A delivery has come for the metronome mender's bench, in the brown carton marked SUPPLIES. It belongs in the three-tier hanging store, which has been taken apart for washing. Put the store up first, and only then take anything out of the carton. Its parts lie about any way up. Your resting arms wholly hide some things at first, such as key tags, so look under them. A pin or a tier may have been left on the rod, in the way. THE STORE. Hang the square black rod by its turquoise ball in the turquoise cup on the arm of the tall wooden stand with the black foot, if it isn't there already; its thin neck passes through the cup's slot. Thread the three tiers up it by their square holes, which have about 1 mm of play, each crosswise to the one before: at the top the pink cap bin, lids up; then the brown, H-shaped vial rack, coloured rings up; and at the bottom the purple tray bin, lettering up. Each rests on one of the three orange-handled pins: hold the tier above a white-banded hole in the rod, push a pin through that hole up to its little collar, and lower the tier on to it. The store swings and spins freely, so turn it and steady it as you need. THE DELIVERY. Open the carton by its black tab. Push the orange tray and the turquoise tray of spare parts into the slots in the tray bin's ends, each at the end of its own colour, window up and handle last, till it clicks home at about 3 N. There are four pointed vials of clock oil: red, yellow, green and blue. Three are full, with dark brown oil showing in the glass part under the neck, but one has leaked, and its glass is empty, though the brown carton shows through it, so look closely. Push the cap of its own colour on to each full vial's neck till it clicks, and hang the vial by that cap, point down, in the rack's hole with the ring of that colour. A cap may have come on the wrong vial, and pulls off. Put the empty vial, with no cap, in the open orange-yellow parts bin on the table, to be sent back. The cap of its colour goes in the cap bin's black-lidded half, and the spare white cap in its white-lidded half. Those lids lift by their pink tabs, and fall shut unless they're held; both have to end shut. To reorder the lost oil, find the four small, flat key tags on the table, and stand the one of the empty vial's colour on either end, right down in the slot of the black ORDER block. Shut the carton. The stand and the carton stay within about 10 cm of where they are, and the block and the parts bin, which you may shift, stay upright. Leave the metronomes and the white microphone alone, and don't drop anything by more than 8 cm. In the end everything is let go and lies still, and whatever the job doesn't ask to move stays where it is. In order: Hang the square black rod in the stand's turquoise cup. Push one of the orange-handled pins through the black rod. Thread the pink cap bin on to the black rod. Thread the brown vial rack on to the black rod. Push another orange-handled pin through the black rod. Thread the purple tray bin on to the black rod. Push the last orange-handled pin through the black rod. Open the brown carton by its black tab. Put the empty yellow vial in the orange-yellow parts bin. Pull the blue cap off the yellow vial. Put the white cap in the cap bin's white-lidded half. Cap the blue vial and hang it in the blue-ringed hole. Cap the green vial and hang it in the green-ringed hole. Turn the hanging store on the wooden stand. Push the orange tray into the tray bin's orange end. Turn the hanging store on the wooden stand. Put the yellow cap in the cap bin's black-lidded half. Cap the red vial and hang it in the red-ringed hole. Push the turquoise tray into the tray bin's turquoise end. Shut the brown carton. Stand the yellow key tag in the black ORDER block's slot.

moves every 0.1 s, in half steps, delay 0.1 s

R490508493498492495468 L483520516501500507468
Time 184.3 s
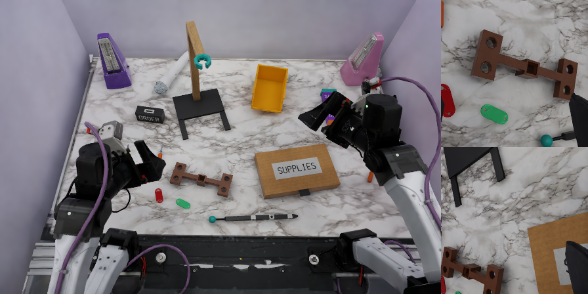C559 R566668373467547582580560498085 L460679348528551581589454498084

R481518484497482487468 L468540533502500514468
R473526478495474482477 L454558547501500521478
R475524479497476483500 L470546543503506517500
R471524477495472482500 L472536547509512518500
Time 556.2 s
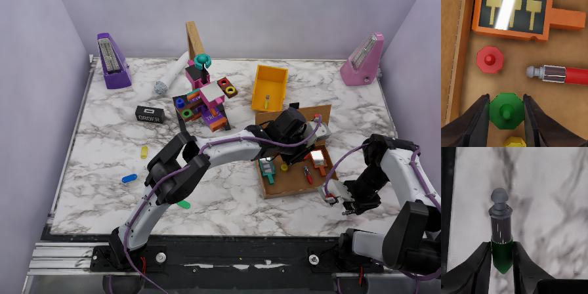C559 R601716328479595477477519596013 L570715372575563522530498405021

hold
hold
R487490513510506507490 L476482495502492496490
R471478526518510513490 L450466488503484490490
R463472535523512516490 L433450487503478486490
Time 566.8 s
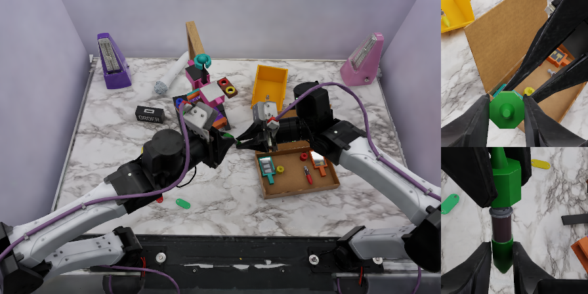C559 R515667355404527500493475597013 L511656354569513571572478434021

L504504502
L504504502
hold
hold
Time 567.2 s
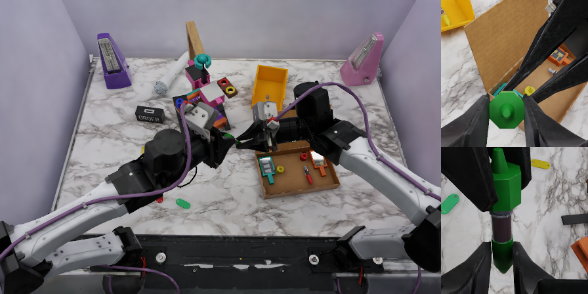C559 R515667355404527500493475597013 L511657355569514571572479434021

hold
L498496499
L498496499
L498496499
L498496499
L498496499
L498496499
L498496499
L498496499
L498496499
L498496499
L498496499
L498496499
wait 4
L502502501
L504506502
L507508504
L509512504
L511516505
L513518506
L513518506
L513518504
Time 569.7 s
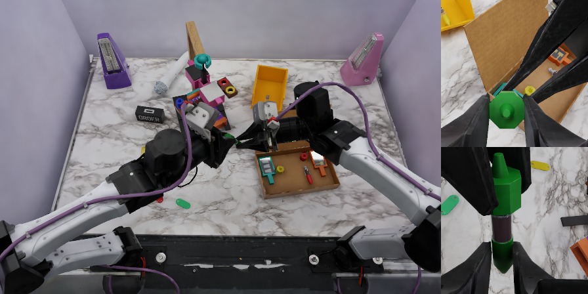C559 R515667355404527500493475597013 L511657355569514571572479434021

L512518504
L510516503
L509514504
L509516504
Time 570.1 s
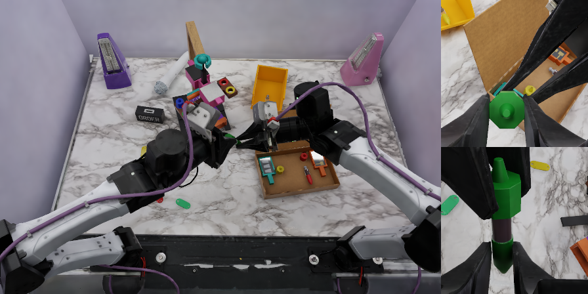C559 R515667355404527500493475597013 L512658355569514571572479434021

L509514504
L507514504
L504512500
R498500495 L504512497
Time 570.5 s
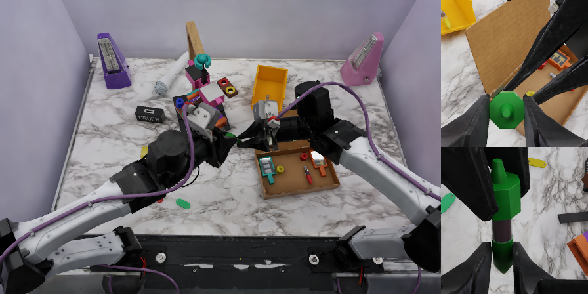C559 R515667356404527501494475597013 L512658356568512572573479435021

R497498492 L504512497496504503490
R497498492 L504512497496504503490
R496498494 L504510497
R496498494 L502508496
R496498494 L502506496
R496496494499496502538 L502506496
R496496494500496500538 L502506496
R498498495500496500533 L499506497
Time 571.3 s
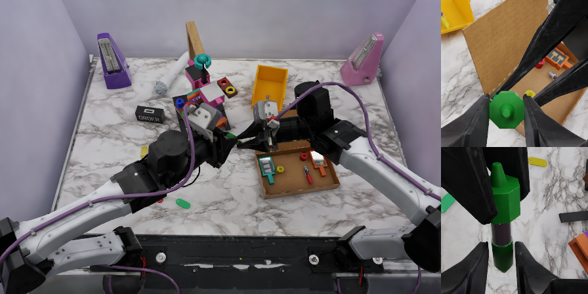C559 R515667356404527500493475597033 L513659355570514570571478433021

R502500505 L490494502
R505506507 L488484505504494497490
R507508508 L488484505504494497490
R505508507 L489484504504494497490
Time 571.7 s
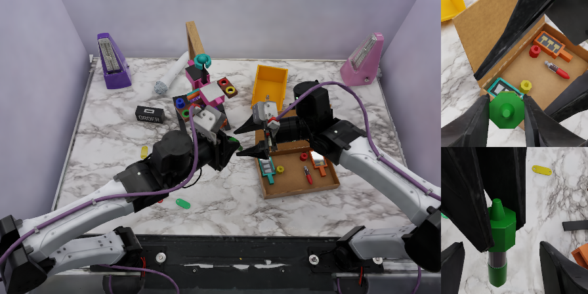C559 R514666355403526498491475596050 L514661354571516568570479432021

R504508506 L491486504503494499490
R504508504 L495492506
R531500504499504497500 L496494507
R560492505501504498500 L498494504
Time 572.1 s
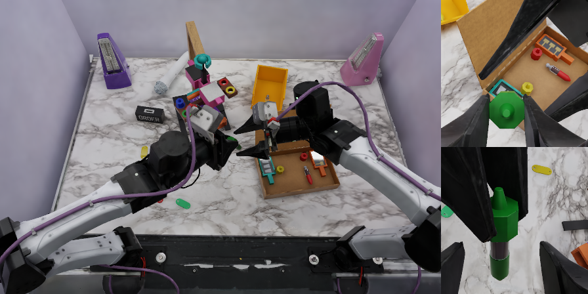C559 R515666355404526498491475596050 L513660355570515569571479433021

R561488503 L501492503
R555474496500500504500 L502492501
R545470491498498508500 L502492501
R523478507488502516500 L479488521494488504490
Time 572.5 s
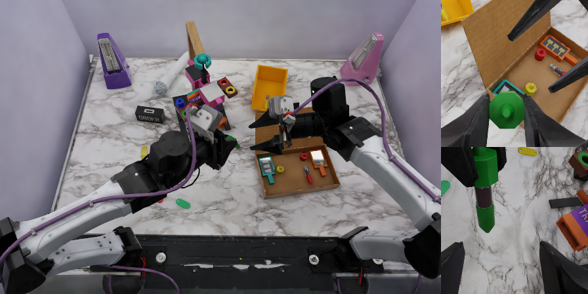C559 R524664358404527504496474597050 L513660355569515570572479434021

R505486525481508524500 L456488539487478509490
R490494524481508524500 L453492541486476511490
R462506530481510524500 L440508548479470514490
R443508539484512523500 L437528545472468520490
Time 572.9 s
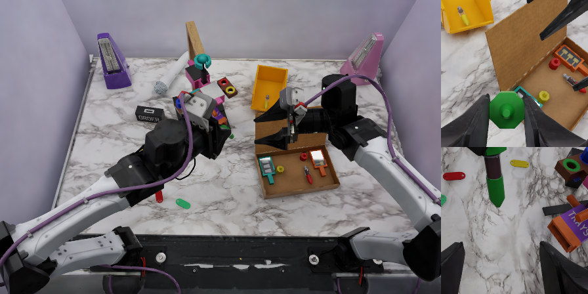C559 R526661361402519507502478598050 L508655360563518576578479441021

R423518547486512520500 L433534549469466522490
R412530546488512516500 L431532548470466521490
R427530540492512512500 L443532534475472519490
R427524540496514512500 L446534533476474517490
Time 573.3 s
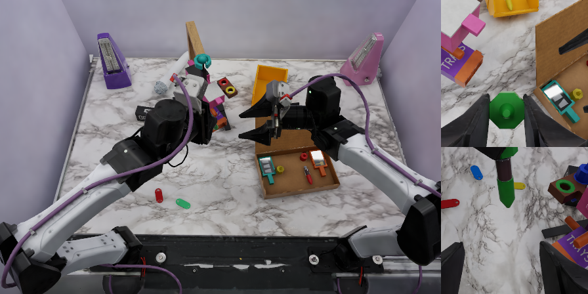C559 R515663366401511508506484599050 L499656368547531582588480457021

R424516540500514513500 L448530532476474517490
R422512540500512513500 L449526535477474515490
R444504528499508511500 L444524546476468517490
R471488517502506510500 L441524551472466520490
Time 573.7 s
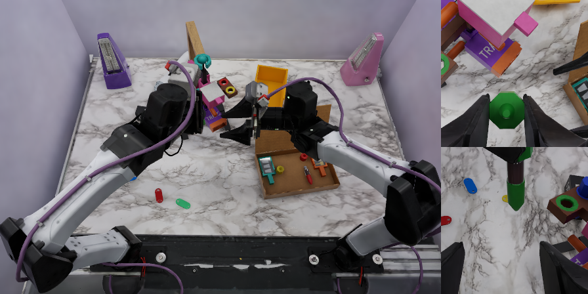C559 R505669370401509509508487599050 L492657374534542584594484470021

R488474510506504510500 L441526560471462522490
R493474505505504507500 L447528556472466520490
R493480505504504506500 L454530547474470516490
R494482504504504506500 L464526522480478513490
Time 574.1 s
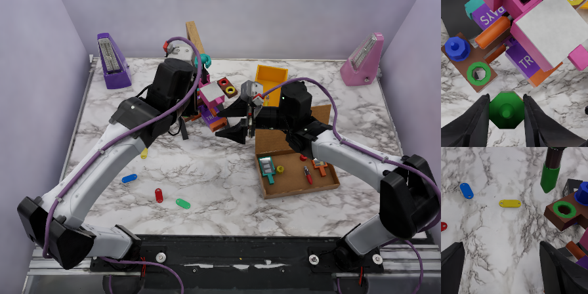C559 R503669371401507509508487599050 L486658385516553583599490487021

R494486504502504505500 L473524518484482510490
R494486504502504505500 L479522514487486509490
R495488502502504505500 L483520521489486508490
R496490503 L484522523489486508490
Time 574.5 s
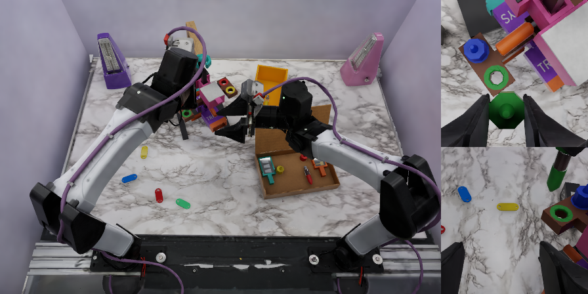C559 R502667371401506510509486599050 L483660389508559580600494494021

R499496502 L484522519489486508490
L485518517490488506490
L483516516490488506490
R501506498 L484516514490488506490
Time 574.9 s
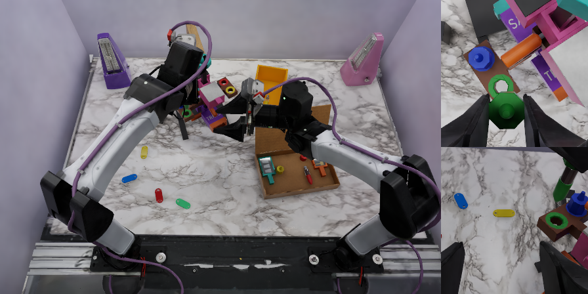C559 R502666372401504511511485598050 L483661392503562579600497498021

R501506498 L484516510493490505490
R501506498 L485516504494492504490
R501506498 L485514499496492504490
R501506498 L485512499496492503490
